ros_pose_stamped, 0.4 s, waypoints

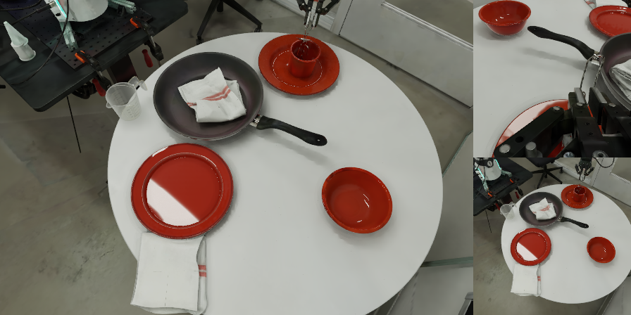R 614 325 187, 40 -77 -49, -87 -49 6, 13. Camera 922 -329 741, -30 35 -89, 75 67 1
pose: {position: {x: 0.6137, y: 0.3246, z: 0.1870}, orientation: {x: 0.752, y: -0.423, z: 0.423, w: 0.276}}
gripper: {position: 0.0126}

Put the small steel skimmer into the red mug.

pose: {position: {x: 0.6211, y: 0.3315, z: 0.1358}, orientation: {x: 0.742, y: -0.429, z: 0.445, w: 0.258}}
gripper: {position: 0.0000}
